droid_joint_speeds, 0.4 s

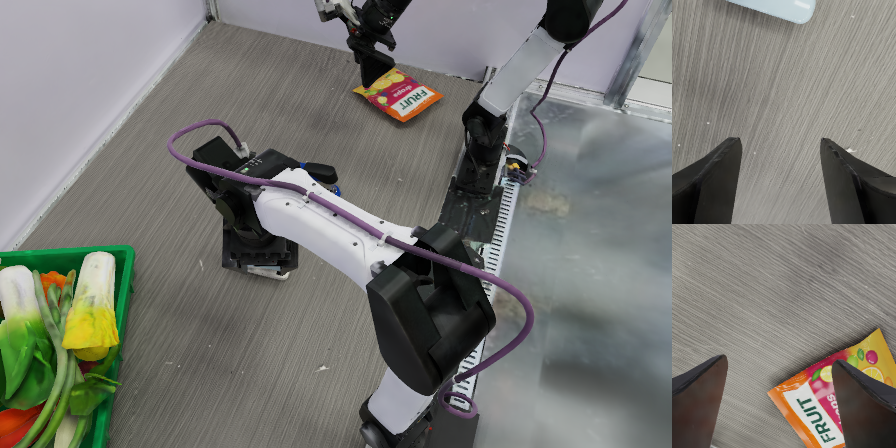R joints -11 70 60 -53 -22 -36, 267 -309 163, 47 29 -83, 52 -85 0, 69. L joints -25 84 70 -57 15 41, 263 158 150, 17 -37 -91, -93 -36 -3, 50. Camera 4 561 868, 20 -57 -80, -94 -34 0

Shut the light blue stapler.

[0.00, 0.00, 0.00, 0.00, 0.00, 0.00, 0.19, 0.33, -0.09, 0.08, -0.22, 0.07, 0.19, 0.42]
